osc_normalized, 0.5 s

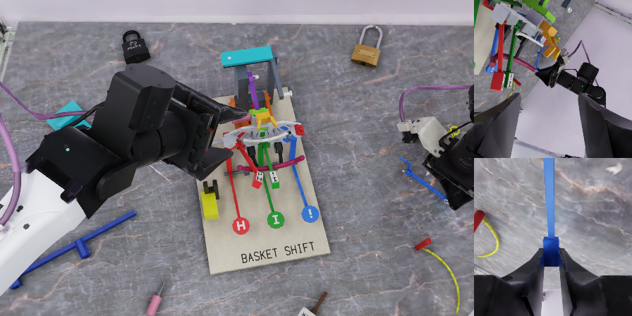R 304 -387 50, -14 15 -98, 73 -65 -20, 14. L 324 26 275, 57 -49 -66, 59 -31 74, 60. Camera 5 6 868, 42 1 -91, 0 -100 -1

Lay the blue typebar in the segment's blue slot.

[-0.003, 0.016, 0.027, 0.006, -0.008, -0.015, 1.00, 0.000, 0.000, 0.000, 0.000, 0.000, 0.000, -0.35]
